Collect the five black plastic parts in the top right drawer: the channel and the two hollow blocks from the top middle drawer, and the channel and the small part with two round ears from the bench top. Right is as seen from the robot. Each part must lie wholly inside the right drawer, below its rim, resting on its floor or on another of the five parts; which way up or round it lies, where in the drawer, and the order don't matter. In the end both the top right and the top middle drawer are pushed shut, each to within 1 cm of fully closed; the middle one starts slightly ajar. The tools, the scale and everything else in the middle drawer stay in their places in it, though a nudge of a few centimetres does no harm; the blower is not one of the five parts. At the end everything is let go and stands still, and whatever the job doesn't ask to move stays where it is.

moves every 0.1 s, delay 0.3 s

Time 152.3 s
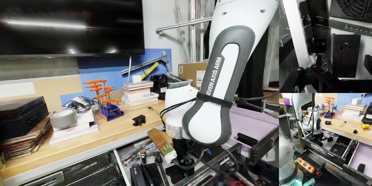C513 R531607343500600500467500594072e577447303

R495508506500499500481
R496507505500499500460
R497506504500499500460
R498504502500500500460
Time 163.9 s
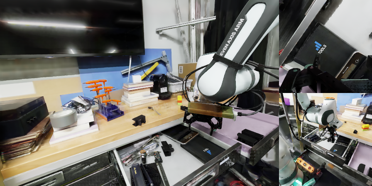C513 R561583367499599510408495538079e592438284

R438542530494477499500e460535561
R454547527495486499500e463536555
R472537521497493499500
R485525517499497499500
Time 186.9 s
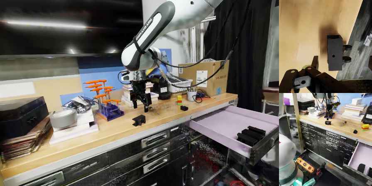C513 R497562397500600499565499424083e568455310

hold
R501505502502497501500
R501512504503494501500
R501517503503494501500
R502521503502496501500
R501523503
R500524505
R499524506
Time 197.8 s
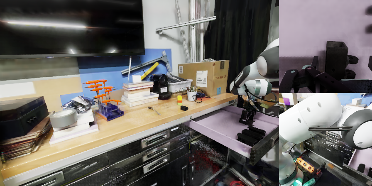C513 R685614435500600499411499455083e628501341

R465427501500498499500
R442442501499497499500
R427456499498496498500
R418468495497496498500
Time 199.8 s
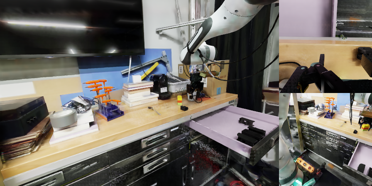C513 R586560436498600501412498453064e589457321

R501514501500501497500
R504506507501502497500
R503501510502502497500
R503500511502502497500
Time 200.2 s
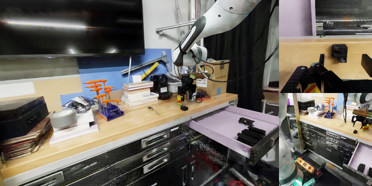C513 R574563430498600498411497455064e585456319

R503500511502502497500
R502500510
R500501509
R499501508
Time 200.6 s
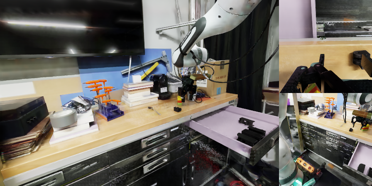C513 R574564430499600498410498456064e585456319

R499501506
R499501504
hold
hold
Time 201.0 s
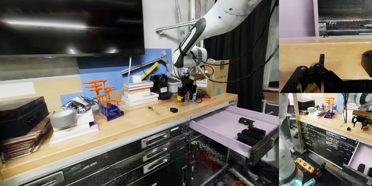C513 R575564432500600499410500457064e586456320

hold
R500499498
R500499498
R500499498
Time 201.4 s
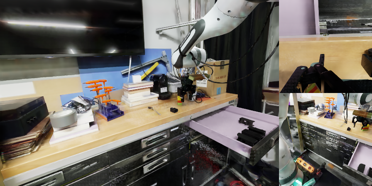C513 R574564433500600500410500457064e585457321

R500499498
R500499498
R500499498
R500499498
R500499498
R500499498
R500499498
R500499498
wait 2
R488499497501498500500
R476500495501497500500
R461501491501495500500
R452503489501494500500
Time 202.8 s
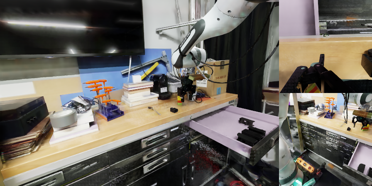C513 R574564433500600499410500457064e585457320

R451506489502494500500
R454509489502494500500
R469516493502496499500
R483523497503498499500
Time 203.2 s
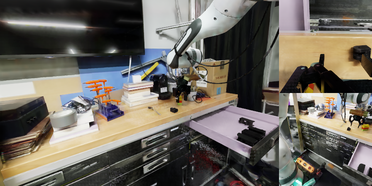C513 R563564431499600499412499452064e583457320

R494528500
R500532502
R501531501502500500500
R501530500501500500500
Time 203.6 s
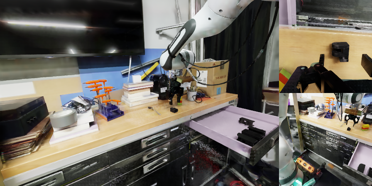C513 R553567428499600498414499448064e580458320

R501522500
R500515501
R499509502
R499506503
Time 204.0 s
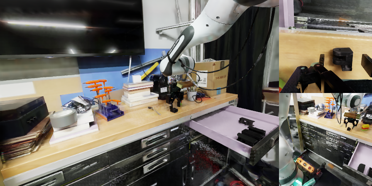C513 R553574427500600498414499448064e579460321

R499506503503500501480
R499505501502500500480
R500504500501500500460
R499502500501500500460
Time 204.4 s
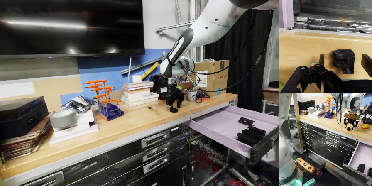C513 R554576427500600498414499448062e579460322

R499501500500500500460
R499500500500500500465
R499500499500500500465
R499500499500500500465
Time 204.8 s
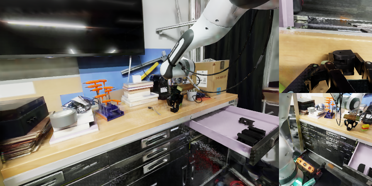C513 R554577428500600500414500448035e579460322

R500489494498500500490
R502477489495500499490
R506456497495503499490
R510436507496506500490
R534440523499512500490
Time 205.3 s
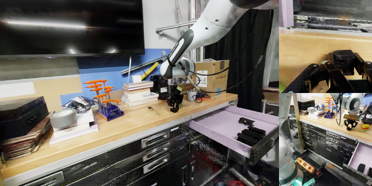C513 R554577427500600499414500448035e579460322

R558454533500518501490
R579477534499520501490
R588493531498521501490
R589503527497519501490
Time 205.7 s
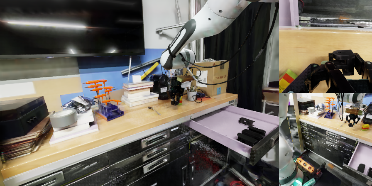C513 R557563431500600499411500454035e581458320

R586507524497516501490
R583508520497513501490
R583508517497510501490
R584508512498507501490
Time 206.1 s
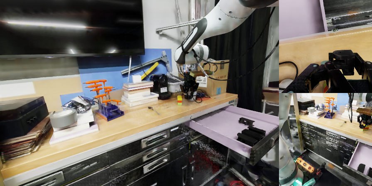C513 R584560439500600500404500472035e588459323

R586509508498504501490
R587511503
R587512499499498502490
R586514495499495502490
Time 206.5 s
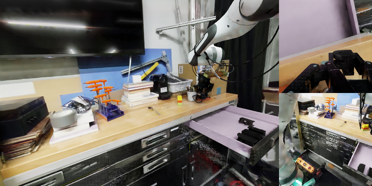C513 R611563443501600500401501484035e596464328

R586516492499493501490
R585517489500491501490
R584519487501489501490
R583520484501487501490
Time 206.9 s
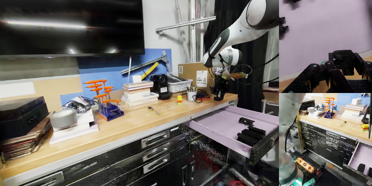C513 R638568441501600499401501484035e605467331

R582521481501485501490
R581522478502484501490
R580523476502483501490
R576529475503484501490
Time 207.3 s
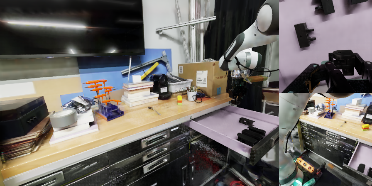C513 R664574434501600498403501475035e614471331

R571534476503485501490
R555544484503490501490
R540551492503494502490
R521558501502497502490
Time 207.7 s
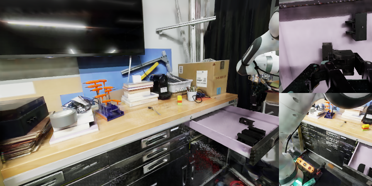C513 R689582424502600499408502461035e624475331

R510562506501498502490
R503554509
R502544510
R503531509501499502490
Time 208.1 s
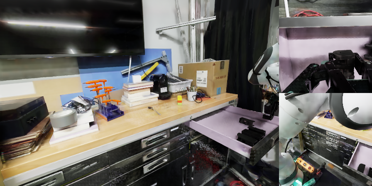C513 R701598417502600499410501456035e632482332

R504522507
R505512508
R505505508502499502490
R505501508502499502490
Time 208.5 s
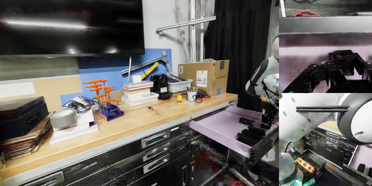C513 R699612417502600498410501456035e633490335

R505499508502499502490
R504499507502499502528
R504499506502499502528
R503500504502499502528
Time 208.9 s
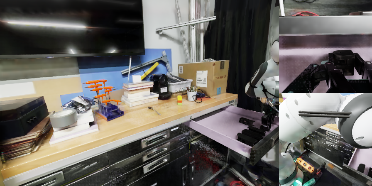C513 R700614417502600498410501455035e634493336

R502500502501500502520
R500501501500500502512
hold
R498500500
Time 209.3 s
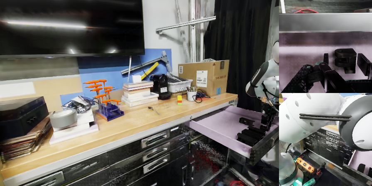C513 R701614419501600500411501455055e635493335

R498499499
R499499499
R499499498
hold
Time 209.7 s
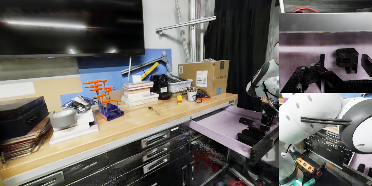C513 R701614419500600500411500455063e635494335

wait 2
R498487496499500500500
R496474494498500501500
R498447495499499500500
R501423497500499498500
R501420478502498496500
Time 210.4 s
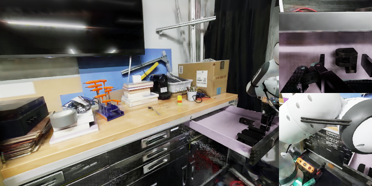C513 R701614419499600500411499455063e635494335

R497428456502498495500
R488452426501498496500
R481473407500498496500
R473491395500499497500
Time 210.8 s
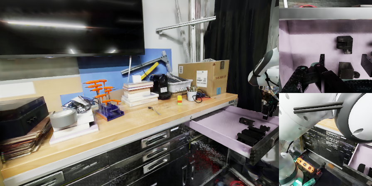C513 R702596421499600503411501454063e634484331

R467500390499500498500
R465517411499501499460
R466531434500502499460
R470541465500501499460
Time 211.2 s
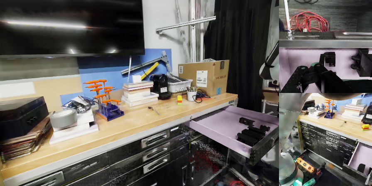C513 R701588400500600503411502454063e629466322

R474548488500501500460
R478535505501500500469
R484522514502500500478
R489510518503500499487
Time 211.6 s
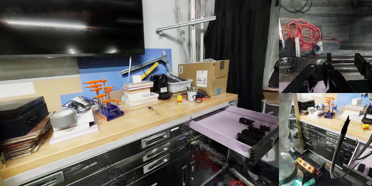C513 R693597381499600501410499456037e627459316

R492502521504500499500
R493499523504501499500
R493499525504501499500
R490501531505502500500
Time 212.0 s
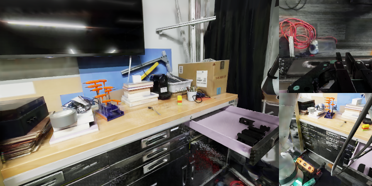C513 R687604383496600501411497455009e627462319

R485500541507502500500
R479500555510502502500
R474500566512502502500
R470499576515502503500
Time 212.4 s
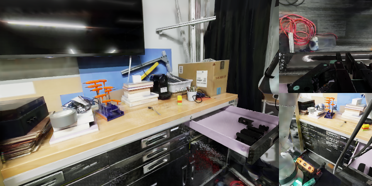C513 R685604387495600503411497455009e627463319

R467499582516501504500
R467498584517501504500
R467498584517500505500
R468499581516500505500
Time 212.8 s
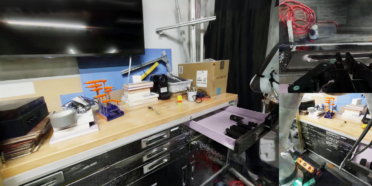C513 R677604401491599512410497456009e628466322

R470499579516500504500
R474500570514500504500
R478501563513500503500
R481501556511501503500
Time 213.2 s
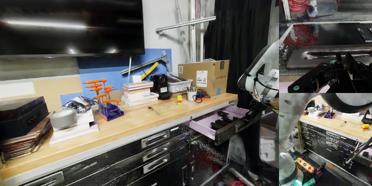C513 R666603422485596525410497456009e629471326

R483502551510501502500
R484502549509501502500
R483502549509501501500
R485502545508501501500
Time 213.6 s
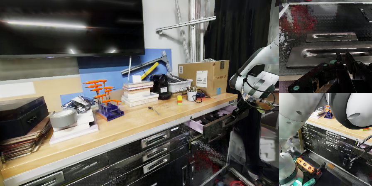C513 R658603438479592535411497455009e630477330

R487502540506501500500
R489502536505502499500
R490502532504502499500
R490502530503502499500
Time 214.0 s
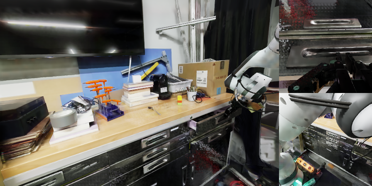C513 R653603448476589540411496454009e630483333

R490501529502503499500
R490501530502502499500
R490500530502502498500
R493500524
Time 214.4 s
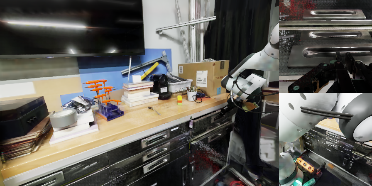C513 R651604455475587542412497453010e630487335

R496500518
R498501512
R500501508
R501501506
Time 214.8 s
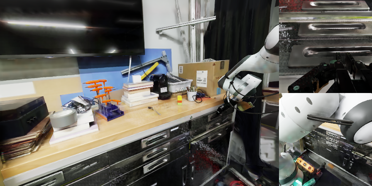C513 R648604461475586544411498454010e628490337

R500501506
R500501505
R499501505
R498501505
